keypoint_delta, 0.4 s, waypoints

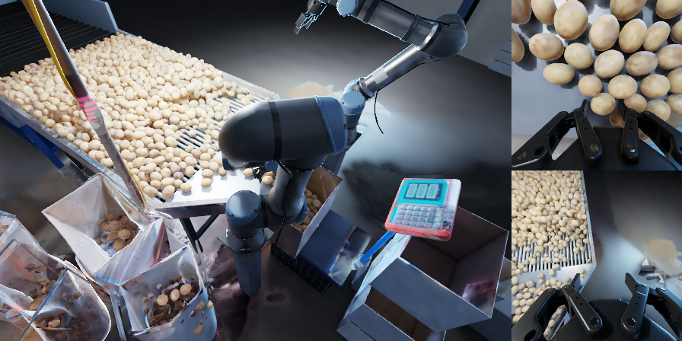R 215 472 1304, -38 87 32, 65 1 76, 87. L 45 894 705, 0 100 0, 97 0 25, 63. Camera 1110, -1 76 65, 100 1 0

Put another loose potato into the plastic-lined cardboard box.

R500500500497500497503500504 L500502500461500489540500509
